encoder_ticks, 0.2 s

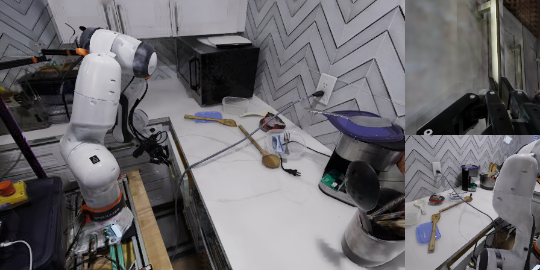R joints 19 24 38 -146 -76 117 50, 292 223 -148, 50 -51 -70, -77 11 -63, 12. Camera 112 -558 582, 36 74 -57, 90 -44 -1
2263,2321,2486,383,1188,3378,2619,12

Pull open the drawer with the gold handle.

2312,2334,2527,379,1277,3334,2638,0
